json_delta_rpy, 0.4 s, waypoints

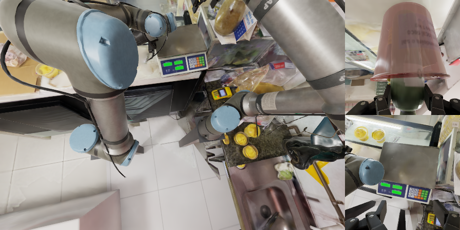R 424 -232 404, 33 10 -94, 29 -96 0, 81. L 496 154 178, 8 87 -48, -100 9 0, 56. Camera -116 4 751, 29 -12 -95, -15 -99 8

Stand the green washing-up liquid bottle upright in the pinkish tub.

{"right": {"position": {"x": -0.1, "y": -0.1, "z": 0.2}}, "left": {"position": {"x": -0.6, "y": 0.2, "z": -4.0}, "rotation": {"roll": 0.0, "pitch": 0.0, "yaw": 0.1}, "grip": 0.18}}
